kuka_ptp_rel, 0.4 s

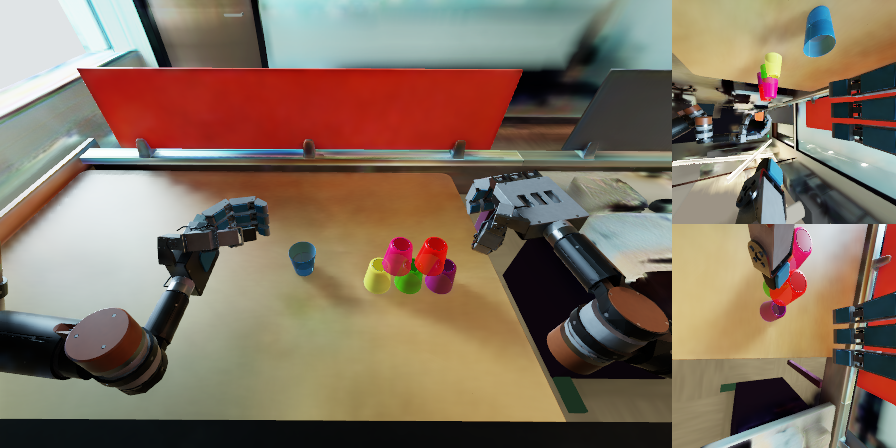R joints 141 -61 15 111 -30 -70 -104, 568 -323 256, 9 -4 -100, -89 45 -9, 87, tips -101 -51 144, -129 -155 145, -103 -173 142, -74 -188 139. L joints -144 -75 6 109 37 -93 0, 537 168 295, 6 -100 -1, 86 6 -51, 91, tips -102 50 143, -128 160 144, -98 174 142, -67 185 140. Torso joints 503. Base. Head 0 45. Camera 129 1 721, 71 0 -71, 0 -100 0

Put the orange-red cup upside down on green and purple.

END
